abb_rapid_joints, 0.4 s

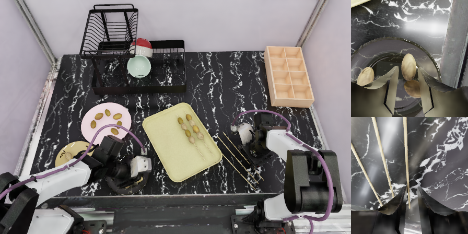R joints -4 84 38 -35 -5 -34, 211 -321 15, 15 8 -99, 51 -86 1, 17. L joints -34 76 27 -14 29 42, 173 116 28, 7 -64 -77, -99 -11 0, 30. Camera -151 -25 956, 53 -1 -85, -4 -100 -1
T_ROB_R: MoveAbsJ [-3.6,84.3,37.6,-35.1,-4.6,-33.5], vmax, fine, tool0;
T_ROB_R: g_MoveTo 17.1;
T_ROB_L: MoveAbsJ [-34.2,75.7,27.2,-13.5,29.4,42.5], vmax, fine, tool0;
T_ROB_L: g_MoveTo 30.3;

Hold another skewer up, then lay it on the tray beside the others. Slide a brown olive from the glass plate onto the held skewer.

T_ROB_R: MoveAbsJ [-3.1,84.9,36.8,-34.7,-4.8,-33.0], vmax, fine, tool0;
T_ROB_R: g_MoveTo 0.0;
T_ROB_L: MoveAbsJ [-34.0,76.0,27.3,-13.9,29.6,42.5], vmax, fine, tool0;
T_ROB_L: g_MoveTo 24.2;
